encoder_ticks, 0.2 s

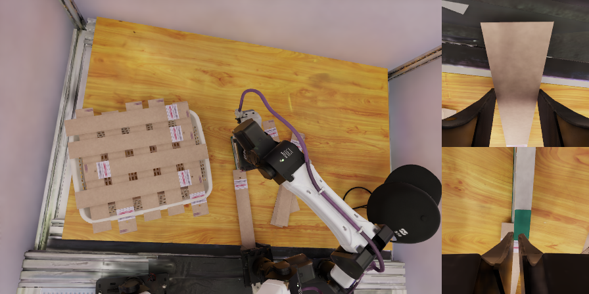R joints 39 129 115 -63 6 26, 365 -16 85, 25 6 -97, 21 -98 0, 5. L joints -80 115 79 -56 4 95, 86 -44 26, -8 2 -100, -9 100 3, 43. Camera 302 198 827, 13 -19 -97, -2 -98 19
2491,3516,3361,1333,2120,2349,5,1139,3354,2945,1406,2089,3130,43

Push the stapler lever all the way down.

2485,3515,3362,1332,2120,2334,4,1137,3357,2953,1413,2087,3125,0
